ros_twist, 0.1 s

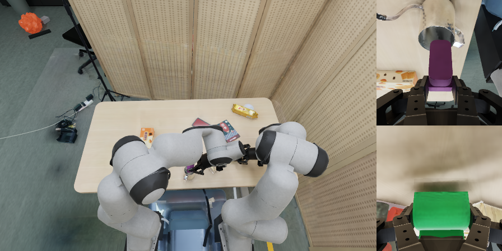R 417 -290 35, 21 73 -65, -96 29 2, 59. L 282 -1 168, -2 68 -73, -100 -4 -1, 30. Camera -91 18 1186, 53 0 -85, 2 -100 1

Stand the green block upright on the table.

right_twist: {linear: {x: 0.000, y: 0.000, z: 0.000}, angular: {x: 0.00, y: 0.00, z: 0.00}}
right_gripper: {position: 0.019}
left_twist: {linear: {x: 0.000, y: 0.000, z: 0.000}, angular: {x: 0.00, y: 0.00, z: 0.00}}
left_gripper: {position: 0.000}
